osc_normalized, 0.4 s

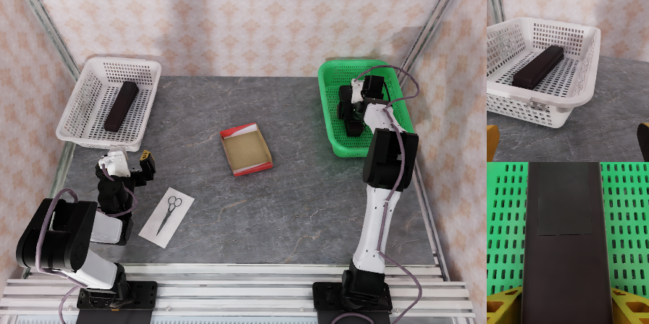R 608 -390 16, 60 2 -80, 2 -100 -1, 47. L 363 312 121, 98 11 -17, 12 -99 9, 97. Camera -140 -20 981, 49 0 -87, 1 -100 0

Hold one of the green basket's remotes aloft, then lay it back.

[-0.001, -0.006, 0.001, -0.001, 0.006, -0.002, -0.22, 0.000, 0.000, 0.000, 0.000, 0.000, 0.000, -1.00]
